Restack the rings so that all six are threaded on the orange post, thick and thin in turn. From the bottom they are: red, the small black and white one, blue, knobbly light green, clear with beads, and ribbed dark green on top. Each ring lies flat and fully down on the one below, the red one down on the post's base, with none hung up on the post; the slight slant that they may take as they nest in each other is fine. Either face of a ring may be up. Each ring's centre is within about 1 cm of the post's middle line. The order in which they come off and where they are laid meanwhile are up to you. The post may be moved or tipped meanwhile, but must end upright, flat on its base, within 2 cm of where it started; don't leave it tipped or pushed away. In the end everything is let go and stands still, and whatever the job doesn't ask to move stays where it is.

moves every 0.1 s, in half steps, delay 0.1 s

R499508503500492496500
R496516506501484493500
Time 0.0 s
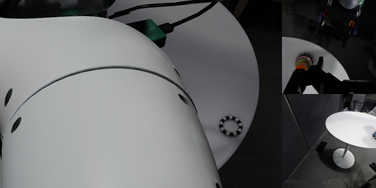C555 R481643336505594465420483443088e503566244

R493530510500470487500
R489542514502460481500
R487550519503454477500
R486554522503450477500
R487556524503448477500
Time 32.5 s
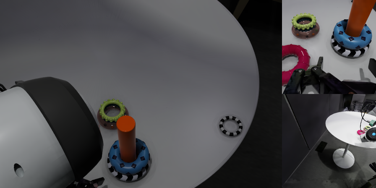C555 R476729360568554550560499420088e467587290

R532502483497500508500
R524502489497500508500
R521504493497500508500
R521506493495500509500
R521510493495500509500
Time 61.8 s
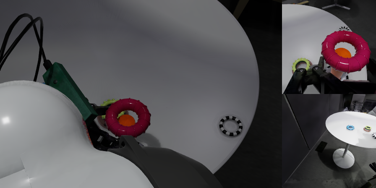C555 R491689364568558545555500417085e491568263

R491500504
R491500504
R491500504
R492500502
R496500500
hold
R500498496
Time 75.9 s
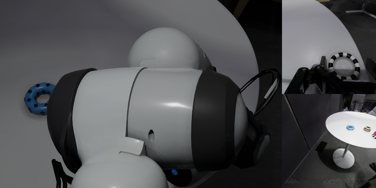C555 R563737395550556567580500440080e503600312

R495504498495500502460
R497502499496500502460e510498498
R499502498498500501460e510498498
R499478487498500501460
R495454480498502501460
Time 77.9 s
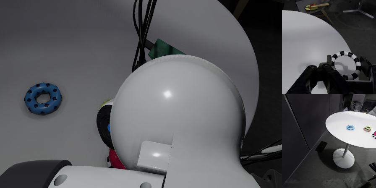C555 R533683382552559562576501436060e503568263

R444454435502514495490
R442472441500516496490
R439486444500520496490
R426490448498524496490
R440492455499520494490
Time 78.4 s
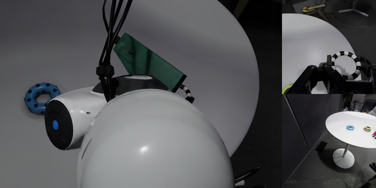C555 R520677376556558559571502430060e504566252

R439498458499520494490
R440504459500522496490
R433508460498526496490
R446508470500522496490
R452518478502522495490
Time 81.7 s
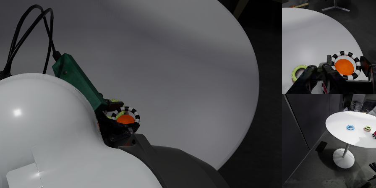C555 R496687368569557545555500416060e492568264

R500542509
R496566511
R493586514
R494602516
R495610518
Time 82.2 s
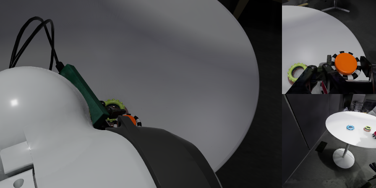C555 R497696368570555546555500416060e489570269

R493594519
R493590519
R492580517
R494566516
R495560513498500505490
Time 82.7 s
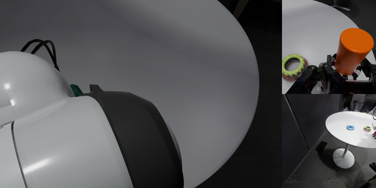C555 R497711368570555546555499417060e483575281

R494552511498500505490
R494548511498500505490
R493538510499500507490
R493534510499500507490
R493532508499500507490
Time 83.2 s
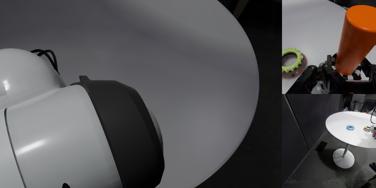C555 R497718369570555546555499416060e480579286

R494532505498500505490
R494534505498500505490
R494534505498500505490
R494530505498500505490
R492524506498500505490
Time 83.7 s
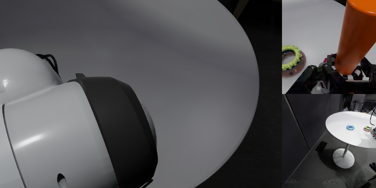C555 R497721368570555545555499416060e478581289

R492520506498500505490
R492516506498500505521
R492514506498500505521
R492512506499500507521
R494512505498500505514
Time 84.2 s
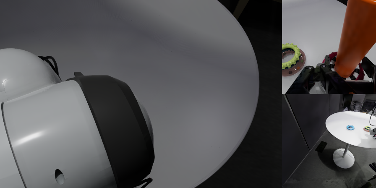C555 R497722369570556545555499416076e478582290

R497508503
R501506502
R503504501
hold
hold
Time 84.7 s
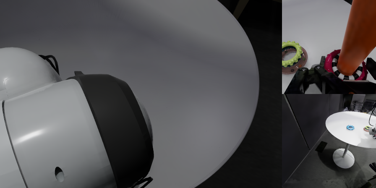C555 R496724369569557545555500416081e478582290

hold
hold
hold
hold
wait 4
R485492487
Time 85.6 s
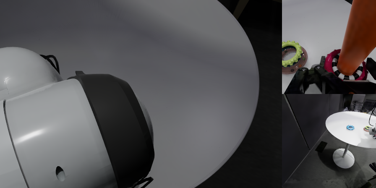C555 R496724369569557545555500416081e478582290

R469488477
R446478468
R429468460
R432460463
R425464481502500495508
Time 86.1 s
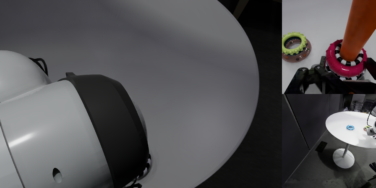C555 R488724366567559545555500417081e477582289

R422472498502498495508
R420482512502498495505
R416490523502496495500
R414502528502498495500
R413510531499498494500
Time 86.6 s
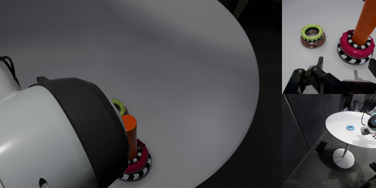C555 R472720367565559548558502419088e473582287

R413514531499498494500
R411516532499498494500
R411514532501498493500
R410516534501498493500
R411518536501498493500
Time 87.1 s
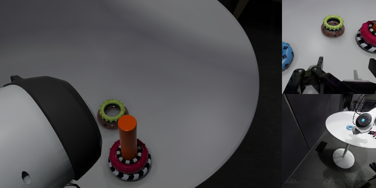C555 R455722373563560550561502421088e467588291

R412518538501498493500
R415522545500500491500
R419524548498500492500
R420528552499500494500
R425532558499502494500
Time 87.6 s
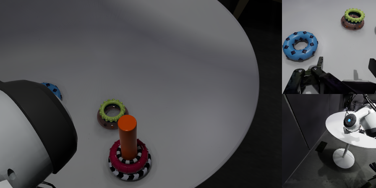C555 R439724382561559552564502423088e460596296

R430536563501502493500
R433538566501502493500
R444542565501502493500
R455542560499502494500
R464540552499502494500
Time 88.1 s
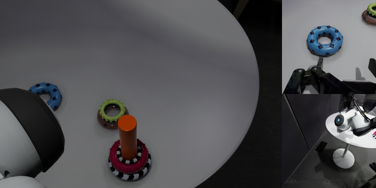C555 R427730395560559554566502425088e454609302

R473534543499504494500
R482526532499504494500
R494524525499504494500
R502522519500504496500
R508520514500504496500
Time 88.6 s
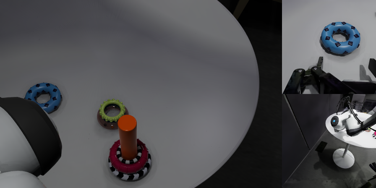C555 R424734402560559554566501425088e452618305

R509518511500504496500
R509516511
R509516509
R508516507
R504514505
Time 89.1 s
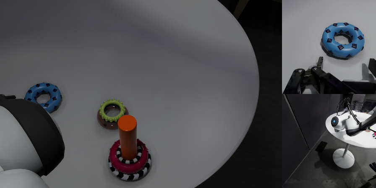C555 R426736405561559553565501424088e452620307

R501512502
R497510499
R497508499
R497506497
R497506497
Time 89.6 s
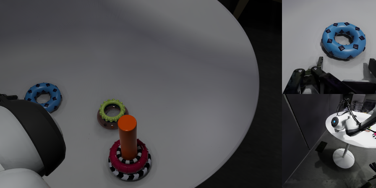C555 R426737406562558553565501424088e452622307

R498504496
R498500496
R498498496
R499496498
R502496499
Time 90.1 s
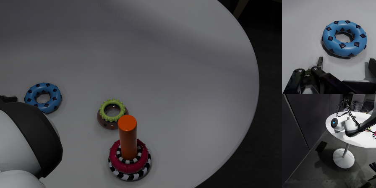C555 R426738405562558553565500424088e451623307

R504496498
R504498498
hold
hold
hold
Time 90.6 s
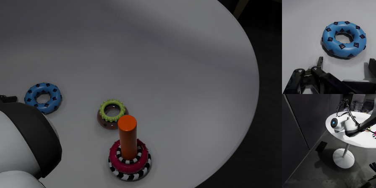C555 R426737405563557553564500424088e451623307

R511502506
R518504511
R523504516
R520506515
R517508514
R516510515
R514512516
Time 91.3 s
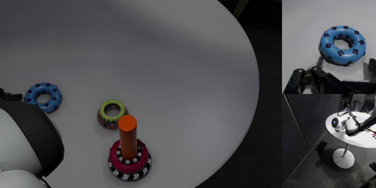C555 R430737407564556552564499423088e451623307

R512512517
R509512516
R505512515500494504500
R502510514500494504500
R500510513500494504500
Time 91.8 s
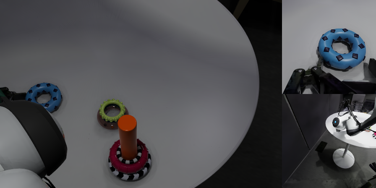C555 R432737408565556552563499422088e452623308

R499510512500494504500
R496510511500494504500
R496510511500494504500
R496510511500494504500
R500508509
R501506506
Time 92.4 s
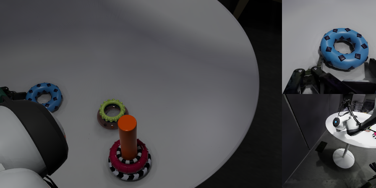C555 R432738410563557553564500424088e453623308

hold
R498502496
R498502495
R497502493
R499502494
R499502494
R499502494
R499502494
R499502494
R503504497
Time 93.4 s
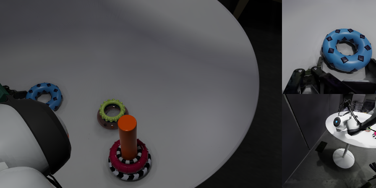C555 R432738411562557553565500424088e453623309

R505504498
R509504500
R512504503
R513504505
R516504506
R516504506
R516504506
R513504505499502498486
R512504503499502498486
R512504501499502498489
R510502502499502498491
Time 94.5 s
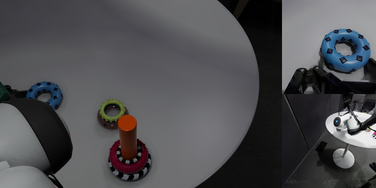C555 R432738411562557554565500424084e454623309

R510502502499502498491
R510502502499502498491
R510502502
R509502500
R509502500
R507502501
R506502499
R506502499
R506502499
R506502499
R506502499
R506502499
R504502500
R504502498
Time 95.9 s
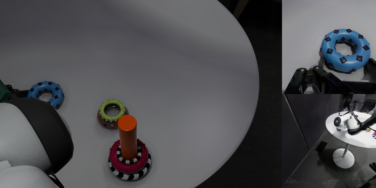C555 R433738411562557553565500424084e454623309

hold
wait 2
R503478492
R505454487
R517418475
R526382462
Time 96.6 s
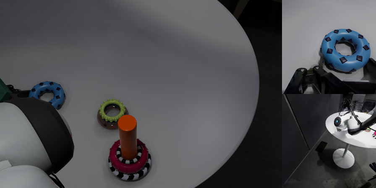C555 R434738411563557553564499423084e455621309

R544358442
R561346426502502504490
R551378433
R560384424
R563388416
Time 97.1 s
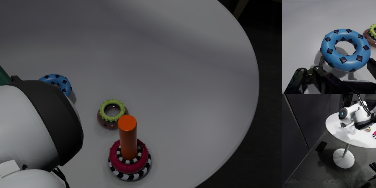C555 R443719403565557551563497423084e461603302

R570382408502502505490
R577372403504502505490
R555394424505502506490
R556394421506502508490
R561392417506502508490
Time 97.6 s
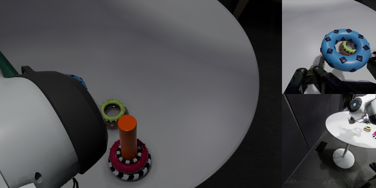C555 R456704391566556549562496421084e470586291

R570384408506502508490
R577374403506502508490
R583370398505500506490
R559398422503498507490
R563400421503498507490
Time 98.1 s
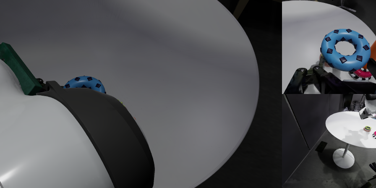C555 R469688377568556548559497420084e481574275

R565422431503500507490
R574436435503502507490
R578446440503504507490
R555458457503502507490
R542484472503502507490
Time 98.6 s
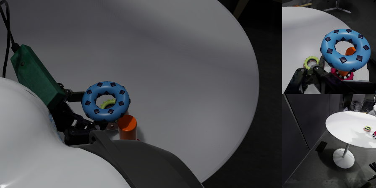C555 R483680366570556545556496417084e489568262

R531504486504502509490
R527518492503502507490
R524518500506502508490
R514516507508500507490
R503514512510498507490
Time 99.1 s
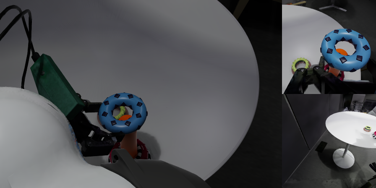C555 R489684362571557542554495416084e491567260

R496512515510498507490
R492512517510496507490
R492510517510496507490
R494510516510496507490
R494508516510498507490
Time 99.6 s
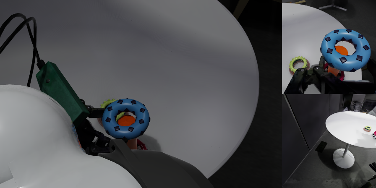C555 R490688362570557542554495416084e491568262

R494502516507498506490
R492496517507498506490
R491490519510498507490
R491488519510498507490
R491486519510496507490
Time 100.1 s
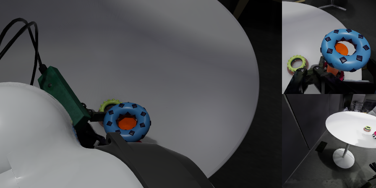C555 R490690361571557542554495416084e490568263

R491486519510496507490
R492486517507498506490
R494486511506498504490
R496486506
R497490503
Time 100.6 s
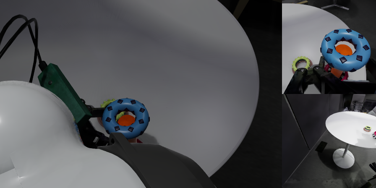C555 R489689364569557545555500416083e490568263

R499494498
hold
R500502496
R500504496
R500504496
R500504496
R500502496
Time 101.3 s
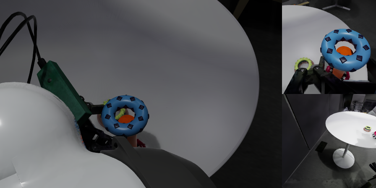C555 R489688364568557545555500416083e491568262

hold
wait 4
R504500500
R507500501
R506500499
hold
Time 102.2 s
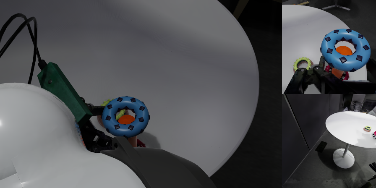C555 R490688364569557545555500417083e491568262

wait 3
R500512504
R500524509
R501540511
R501556511
R501582511
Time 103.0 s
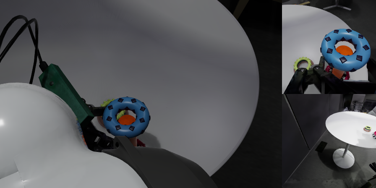C555 R490691364568557546556501417083e490569264

R500600513
R498600514
R497604517
R495600522
R495590522
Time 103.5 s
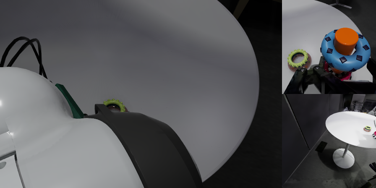C555 R490705363568557546556501417083e485572274

R495582522
R496572520
R495562518
R495548518
R496542515
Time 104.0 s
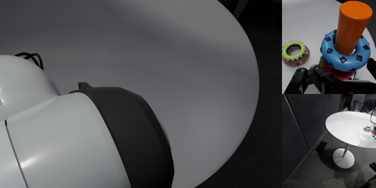C555 R490715364568557546556500417083e481576282

R495538513
R497538512
R496538511
R496538511
R496538511
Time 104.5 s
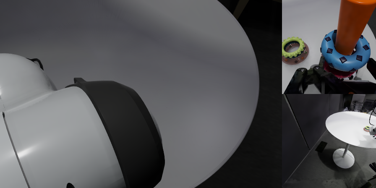C555 R490719363568557546556500417083e480579285

R496532511
R494526511
R495522513500502500514
R495518513500502500505
R494518511500502500505
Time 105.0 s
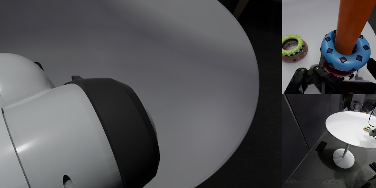C555 R490721363568557546556500417086e479580287

R494518511
R495518509
R498514505
R499508503
hold
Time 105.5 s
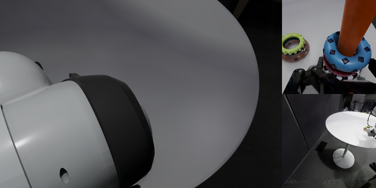C555 R489723365568557545555500417088e478581289

hold
R502496499
R501496497
R501496497
R501496497
R501496497
R501496497
R501496497
R501496497
R485490487
R469484477
R454464471500506500494
R446446468499510498494
